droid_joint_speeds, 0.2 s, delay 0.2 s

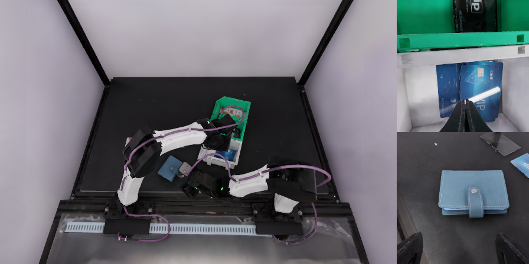R joints 79 95 35 22 17 13, 124 81 73, 43 69 -58, 85 -53 0, 60. L joints -56 117 90 -43 -3 -38, 270 -82 88, 24 -27 -93, -33 -93 18, 0. Camera -182 -3 965, 51 3 -86, 2 -100 -2

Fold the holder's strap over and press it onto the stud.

[0.00, 0.00, 0.00, 0.00, 0.00, 0.00, 0.30, 0.18, -0.33, -0.14, -0.30, 0.05, 0.22, 0.81]
